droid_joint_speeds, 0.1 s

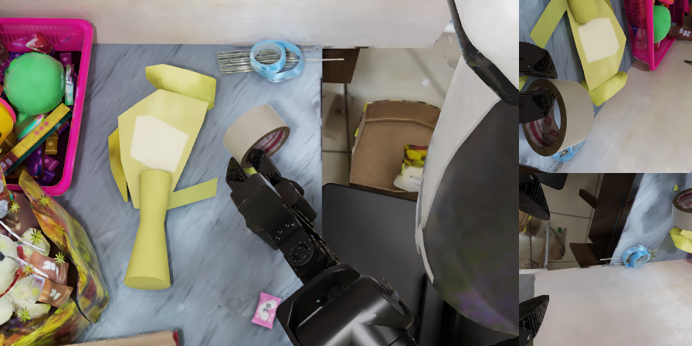R joints 88 -23 15 -132 18 10 -47, 23 -292 103, 69 -38 -62, 10 -80 59, 92. L joints 15 17 -38 -111 18 24 0, 312 -103 65, 57 -68 -46, -62 -72 30, 12. Camera 203 253 967, 8 -35 -93, -98 -22 0

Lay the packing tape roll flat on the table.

[0.00, 0.00, 0.00, 0.00, 0.00, 0.00, 0.00, 0.00, 0.08, -0.16, 0.30, -0.20, 0.59, 0.52, 0.00, 1.00]
